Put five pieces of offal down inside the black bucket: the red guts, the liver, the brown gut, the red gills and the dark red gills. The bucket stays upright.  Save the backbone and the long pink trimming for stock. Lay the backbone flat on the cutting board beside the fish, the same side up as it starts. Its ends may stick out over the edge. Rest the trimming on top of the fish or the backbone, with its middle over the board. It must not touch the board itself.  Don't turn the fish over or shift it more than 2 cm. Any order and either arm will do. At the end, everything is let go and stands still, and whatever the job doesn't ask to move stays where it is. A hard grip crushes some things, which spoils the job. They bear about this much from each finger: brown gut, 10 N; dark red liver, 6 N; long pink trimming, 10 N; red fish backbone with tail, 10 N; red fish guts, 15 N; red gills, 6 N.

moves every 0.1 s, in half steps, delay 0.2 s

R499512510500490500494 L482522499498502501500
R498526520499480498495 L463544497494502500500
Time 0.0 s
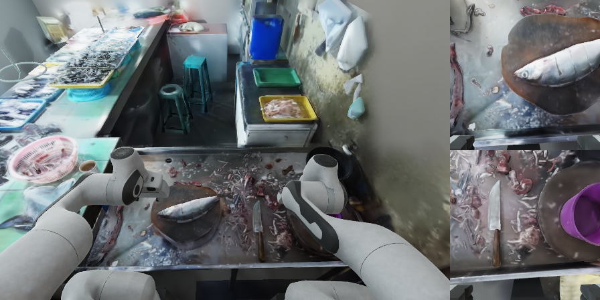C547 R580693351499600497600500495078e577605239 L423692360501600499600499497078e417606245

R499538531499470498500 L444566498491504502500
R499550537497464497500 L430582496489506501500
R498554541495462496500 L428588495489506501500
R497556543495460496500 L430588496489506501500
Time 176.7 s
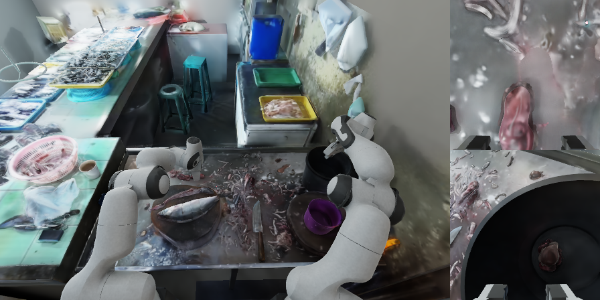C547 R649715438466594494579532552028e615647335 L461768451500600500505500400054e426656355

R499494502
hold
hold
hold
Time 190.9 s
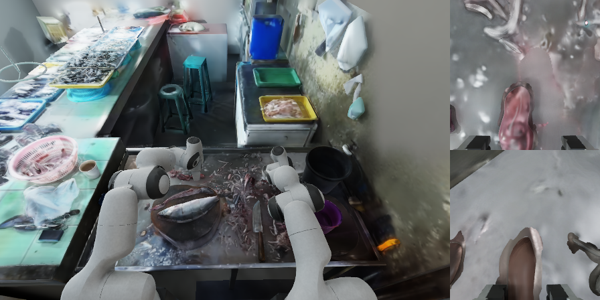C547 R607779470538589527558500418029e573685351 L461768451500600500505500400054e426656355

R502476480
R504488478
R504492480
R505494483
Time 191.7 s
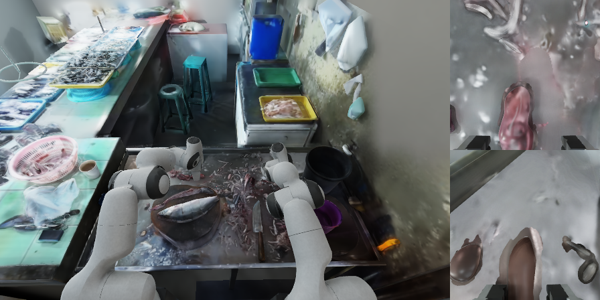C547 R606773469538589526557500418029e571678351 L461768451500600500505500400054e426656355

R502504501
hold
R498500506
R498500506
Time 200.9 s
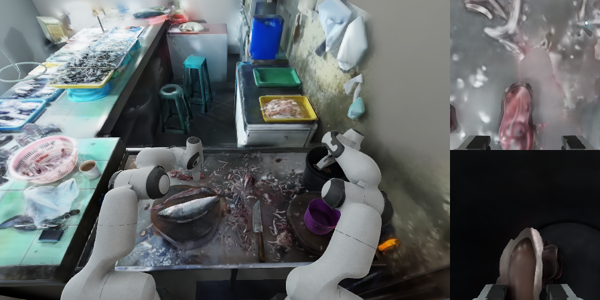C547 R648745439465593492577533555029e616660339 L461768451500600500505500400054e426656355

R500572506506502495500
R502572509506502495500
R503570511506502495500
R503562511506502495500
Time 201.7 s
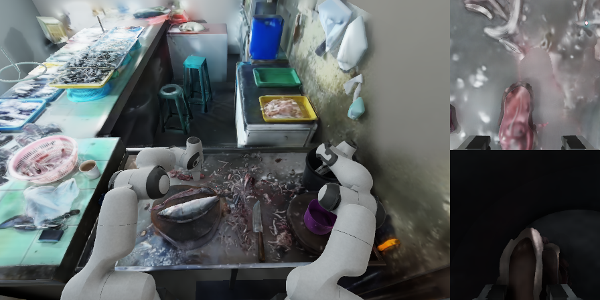C547 R648765437465593492577533555029e617671341 L461768451500600500505500400054e426656355

R504514516506502495500
R504508516504502495517
R502506513504502495517
R502504513504502495510
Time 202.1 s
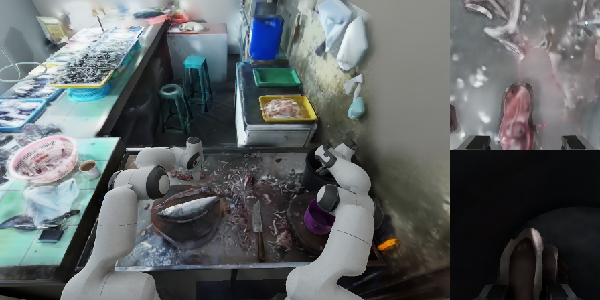C547 R648767438465593493577533555036e617673342 L461768451500600500505500400054e426656355

R501506511
R502506509
R503504505
R502474501
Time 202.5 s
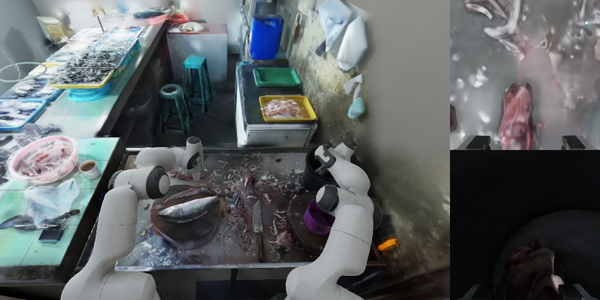C547 R648767439466594494577532555046e617674342 L461768451500600500505500400054e426656355

R502442499
R503398497
R500360494
R496336484
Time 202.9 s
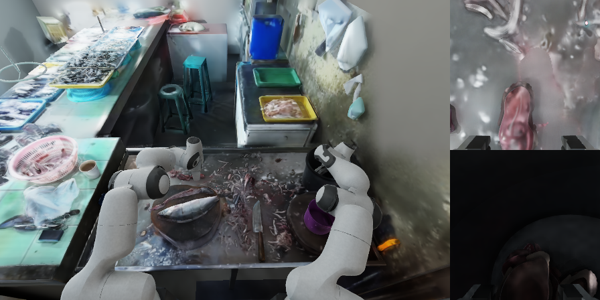C547 R649764441467594497578529556046e617671342 L461768451500600500505500400054e426656355

R491328474493500502500
R489330467491500503500
R488336463491500503500
R489342461490500505500
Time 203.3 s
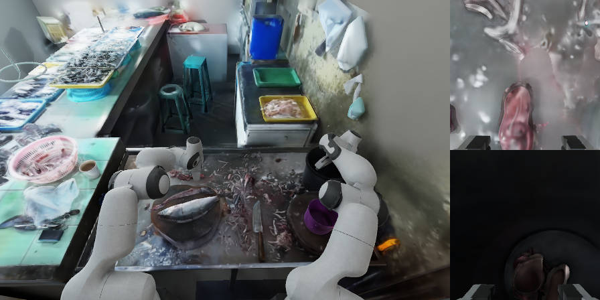C547 R650741444469595499578527556046e616661340 L461768451500600500505500400054e426656355

R491344462490500505500
R490390464491500503500
R493434469493500504500
R492474472493500504500
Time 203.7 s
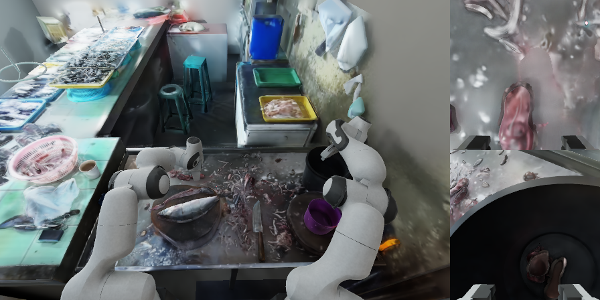C547 R649718443468595498578527556046e614652337 L461768451500600500505500400054e426656355

R493494473491500503500
R493498475491500503500
R493496475493502504500
R496496480494502505500
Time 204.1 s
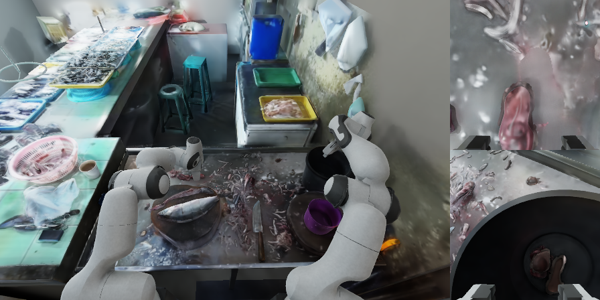C547 R649716442468595497578528556046e614650336 L461768451500600500505500400054e426656355

R496494484
R497490489
R495490494
R494492498
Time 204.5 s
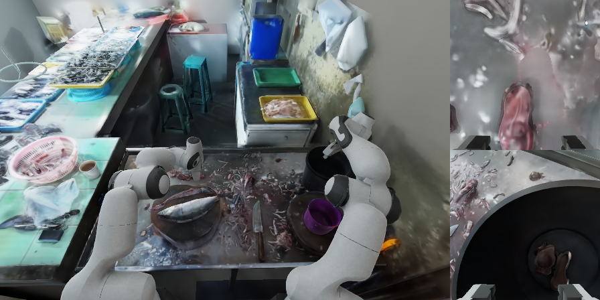C547 R649716440467594494578531555046e614649336 L461768451500600500505500400054e426656355

R496496501
hold
R497502503
R499504504
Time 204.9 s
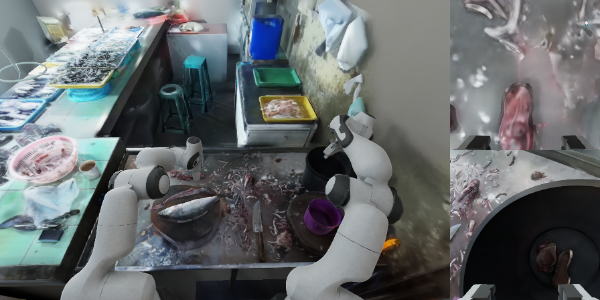C547 R648715439467594494578531555046e614647335 L461768451500600500505500400054e426656355

hold
hold
hold
hold
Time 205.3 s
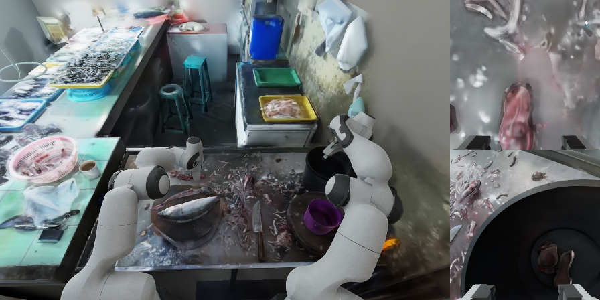C547 R648715439466594494578531555046e614647335 L461768451500600500505500400054e426656355

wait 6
L501506502
L501512504500498500500
L502516507500496500500
L501522511
L500528513500494500500
L502530515500492500500
L503530518500490500500
L506530521501490498500
L506530521500490500500
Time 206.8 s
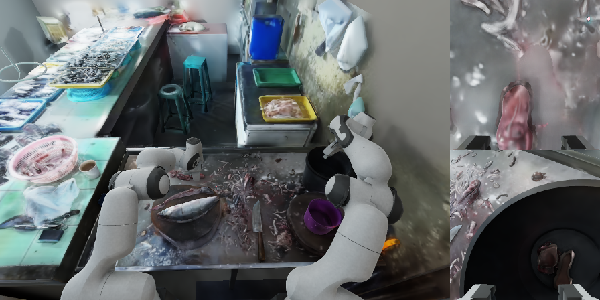C547 R648715439466594495578531555046e614648336 L461770451500600499506499400054e426658356

L506530521502490501500
L508532521502490501500
L508532521502490501500
L508532521502490501500
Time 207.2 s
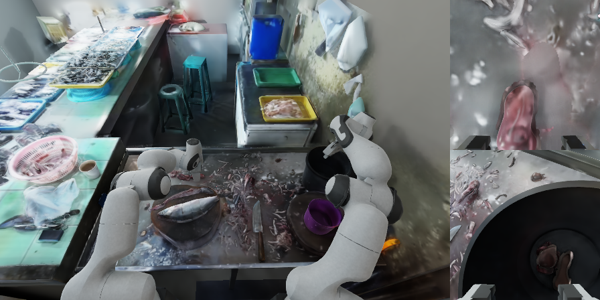C547 R648715440466594495578531555046e614648336 L461772452500600499509499400054e426660357

L506530521502490501500
L507530519500492500500
L507530517500494500500
L506532516
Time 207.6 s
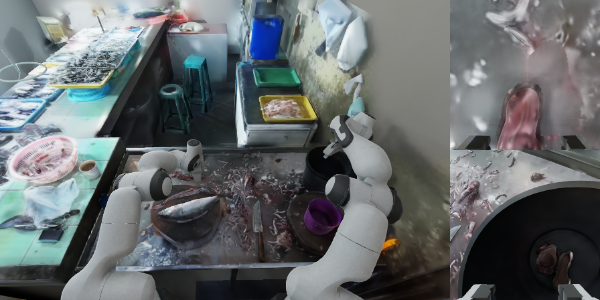C547 R648715440466594495578531555046e614648336 L461775453500600499511499401054e427663357

L506528514
L504528514
L505528512
L505526512
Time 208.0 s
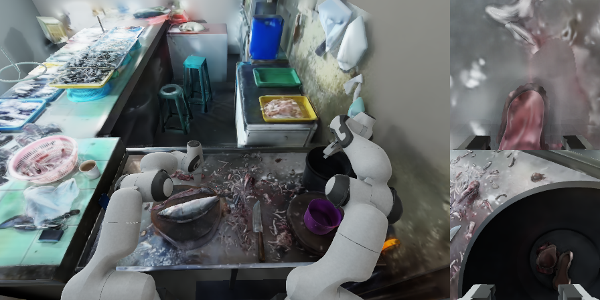C547 R648715440466594495578531555046e614648336 L461778453501600499512499401054e427666358

L505524512
L505522512
L505520512
L505520512
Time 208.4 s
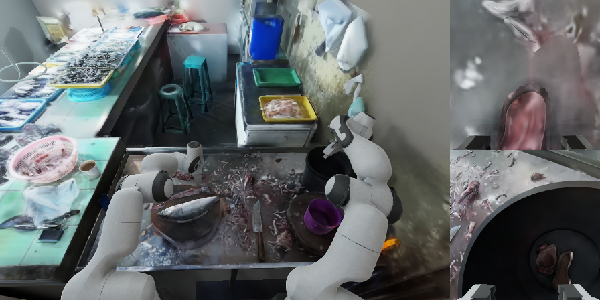C547 R648715440466594495578531555046e614648336 L461780453501600499512499401054e427667358

L505520512
L505520512
L505520512
L505520512
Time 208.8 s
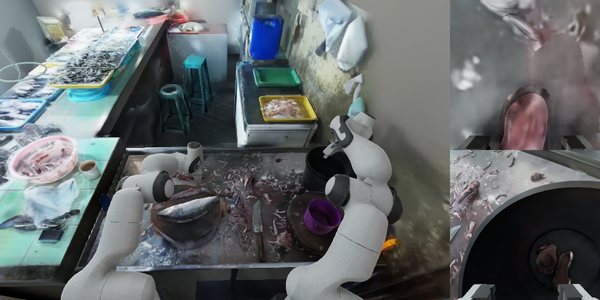C547 R648715440466594495578531555046e614648336 L461781453501600498512498401054e427668358

L505518512
L503518511
L503520511
L503520511
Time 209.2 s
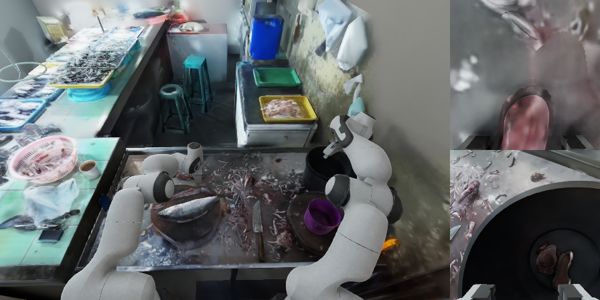C547 R648715440466594495578531555046e614648336 L461782453501600498512498401054e428669358

L503520511
L503524511
L503526511
L503530511
L503532511
L500500500500500500500
hold
hold
hold
L500498500
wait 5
L499498502
L501500502504500501500
hold
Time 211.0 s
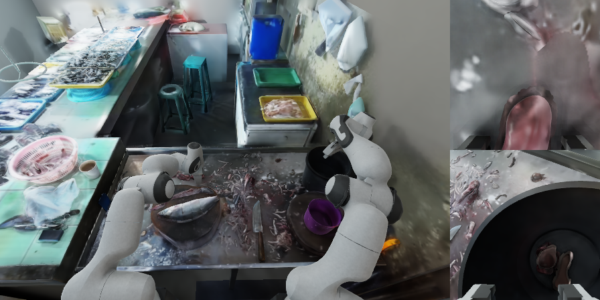C547 R648715440466594495578531555046e614648336 L461781454501600499512499401054e428669358

hold
hold
hold
hold
hold
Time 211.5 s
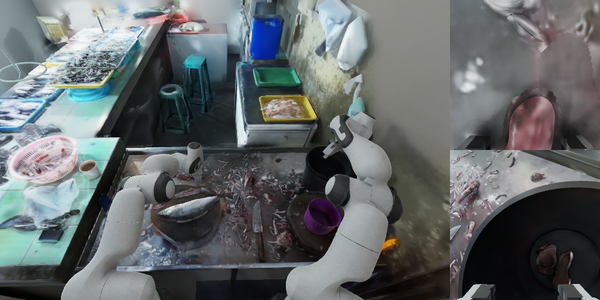C547 R648715440466594495578531555046e614648336 L462781454501600500512500401054e428669358

hold
hold
L500498500500500500476
L500498500500498500476
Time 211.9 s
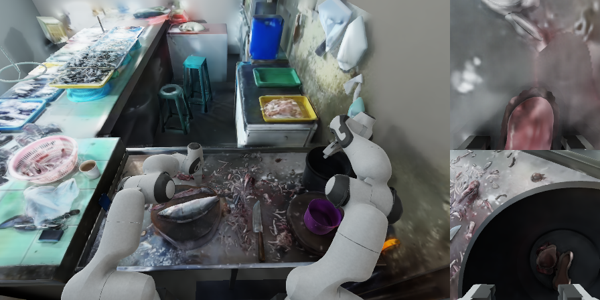C547 R648715440466594495578531555046e614648336 L462782454501600500511500401054e428669358

L500498500500498500490
hold
hold
hold
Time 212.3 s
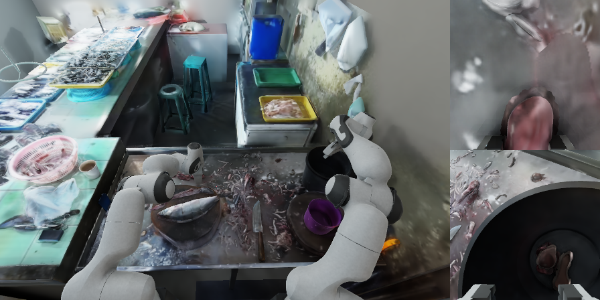C547 R648715440466594495578531555046e614648336 L462781454501600500512500401031e428669358

hold
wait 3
L498502499500502500512
L498502499500502500512
L500502500500502500507
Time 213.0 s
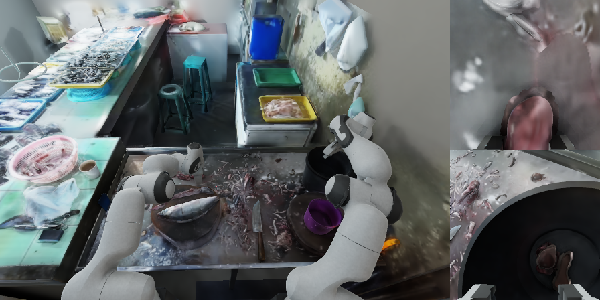C547 R648715440466594495578531555046e614648336 L462781454501600500512500401036e428669358

hold
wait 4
L500502500500500500486
L500502500500500500486
hold
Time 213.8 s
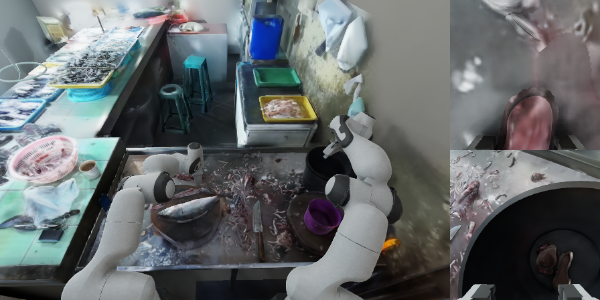C547 R648715440466594495578531555046e614648336 L462781454500600500512500401031e428669358

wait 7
L499472504
L500442506
L500442506
L501424502498490499500
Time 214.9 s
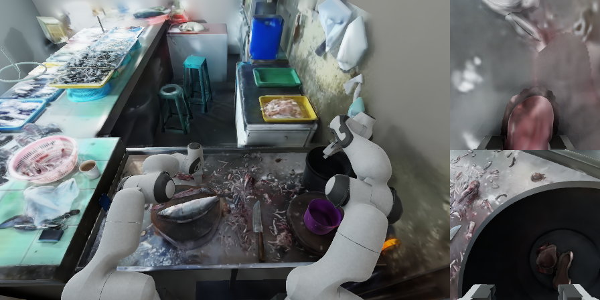C547 R648715440466594495578531555046e614648336 L462780455500600501512501401030e428668358

L504416495496478501500
L507416490494464500500
L510418486492452498500
L513424483492446498500
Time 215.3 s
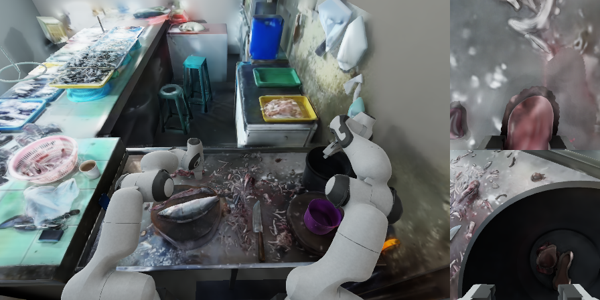C547 R648715440466594495578531555046e614648336 L462770457500600503519503402030e428662357

L515428484494444498500
L516430482494442500500
L515432484494442500500
L516432482493442502500
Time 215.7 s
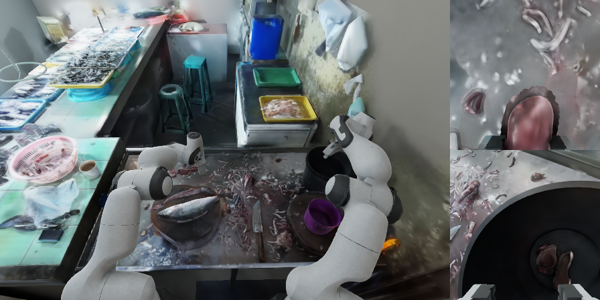C547 R648715440466594495578531555046e614648336 L464760457501600503543502410030e429656355

L518434480495442503500
L518444480496442501500
L517454478496442501500
L515464477494442500500
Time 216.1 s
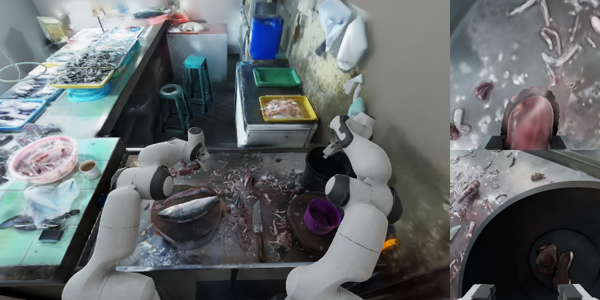C547 R648715440466594495578531555046e614648336 L466752457501600503566502425030e431651353

L515470477494442500500
R470498495502498499500 L516470480494442500500
R440498492506498500500 L518470480496442501500
R440498492506498500500 L514474481496456501500
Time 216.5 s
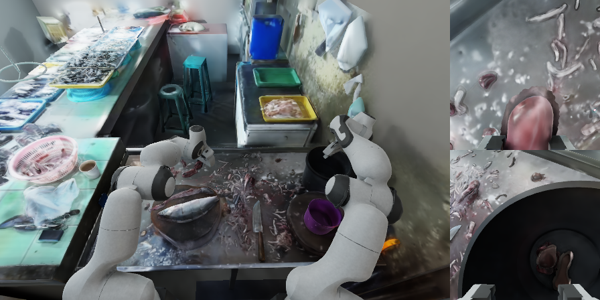C547 R648715439466594495578531555046e613647335 L468748455500600502584501446030e433648351

R425492486509496498500 L514476481496462501500
R416490481511496499500 L512478481496466499500
R404490479513498500500 L514478481494464498500
R416490479510498501500 L511480483496470499500
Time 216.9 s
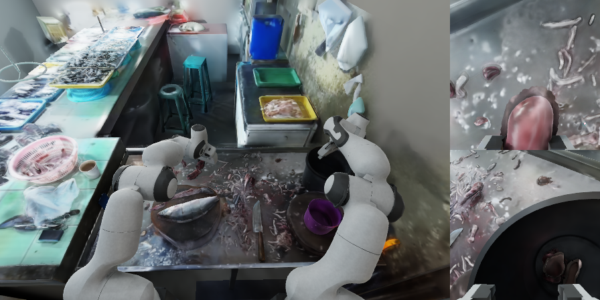C547 R639716440467594497577529557046e610640334 L470746454500600502593501463030e435646350

R413492476510498501500 L513480483496470499500
R411492475512498502500 L514480481496468499500
R404494478513498500500 L516480482496464499500
R418492480511498499500 L515480484496470499500
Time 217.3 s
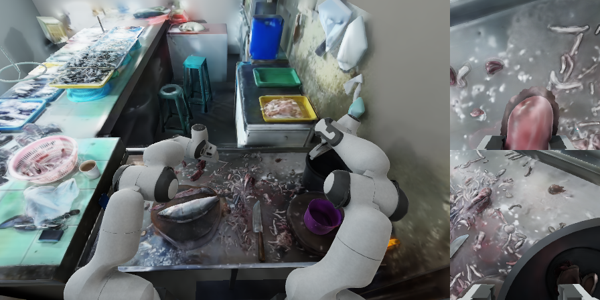C547 R626716438466594500576527559046e605632330 L471745454500600502597500476030e436645349

R416492479513498500508 L516480482496470499500
R412492480513498500508 L516480482496468499500
R404494479515498500506 L516480480496464499500
R420494482513498500500 L514482481496470501500
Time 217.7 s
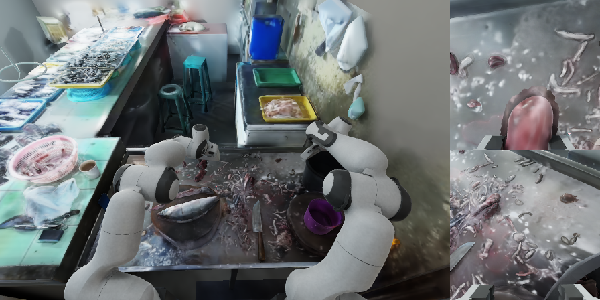C547 R614716436466594504575524561052e601626326 L472744453500600502600500490030e438644348

R416494481513498500500 L516482482496470499500
R413494482513498500500 L516482480496468499500
R403496481513498500500 L519482479496466499500
R419496484511498499500 L516482480496472499500
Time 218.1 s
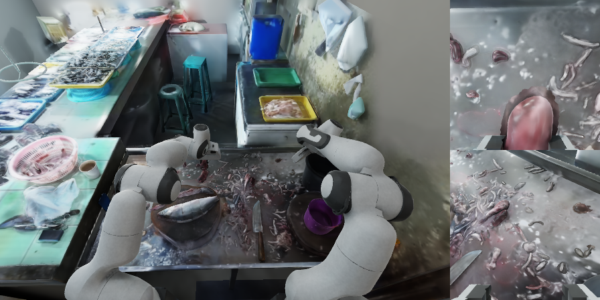C547 R602717434466594508574522563052e596621323 L474743452500600502600500504030e439643347

R417498484513498500500 L517484478496470499500
R415498483513498500500 L517484478496468499500
R405500482515498500500 L520484477496464499500
R421498485513498500500 L516484480496470499500
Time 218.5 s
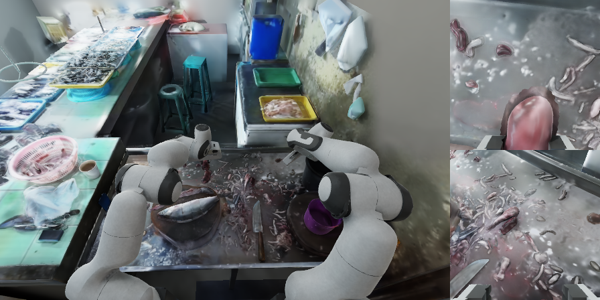C547 R590718432466593511573519565052e592618321 L475743450499600502598500518030e441642346

R417498484513498500500 L519484479496470499500
R415498485513498500500 L519486479496468499500
R407500484515498500500 L520486477496466499500
R421498487513498500500 L517486478498472499500
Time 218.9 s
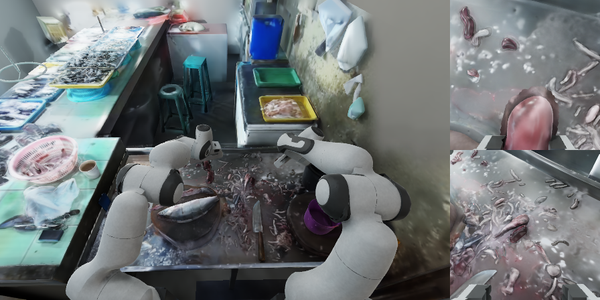C547 R579719430465593515572516567052e589616319 L477742449499600501595500531030e442641345

R417498485513498500500 L520486477499470498500
R415498485513500500500 L520486477499468498500
R407500484513500500500 L521488477499464498500
R421498487511500499500 L518488480499470498500
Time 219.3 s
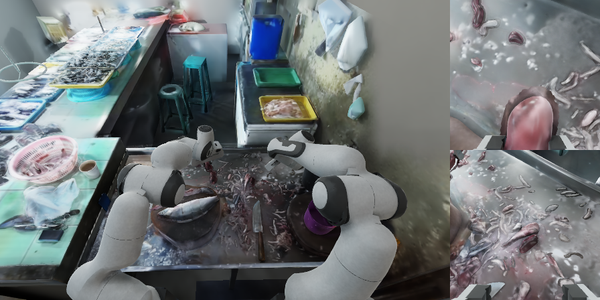C547 R567721428465592519571513569052e586615318 L479742447499600501590501544030e444640344

R417498485510500501500 L518488480499470498500
R414496487512500502500 L521490479501468498500
R404498486514500502500 L521490479501466498500
R420496488512502502500 L520488481501472498500
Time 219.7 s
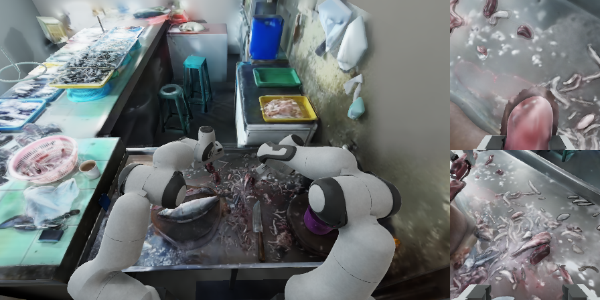C547 R555722426465591522570510571052e582614317 L480742445498600500583501556030e445639343

R416498487510502501500 L520488481501470496500
R414498487510502501500 L520488481501468496500
R403500488512500502500 L521488479501464496500
R417498490512502502500 L518488480501470498500
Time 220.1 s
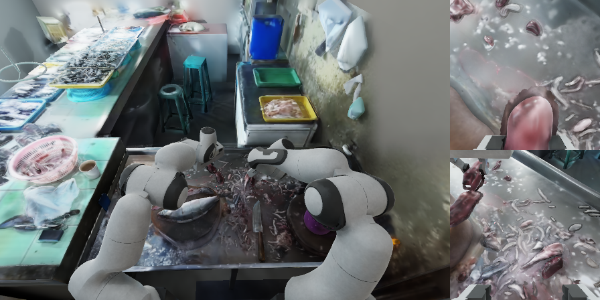C547 R543723424465590525569507572052e579614317 L482742443498600500574501567030e447638342

R414504493512502502500 L520488481501470498500
R412510494512502502500 L523488480501468498500
R405516497511500503500 L523490480501466496500
R415516499510500503500 L520490481501472496500
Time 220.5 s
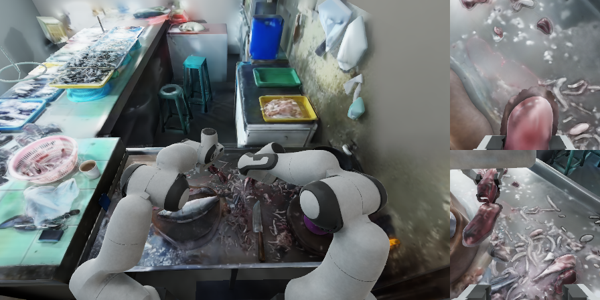C547 R532724421465589530568503573052e575614318 L483743441498600500564501577030e448638341

R429526508507502504500 L520490483499474496500
R445532517505502504500 L517488484499476496500
R455536524505502504500 L517488486501478496500
R458534529505502504500 L515488486501480498500
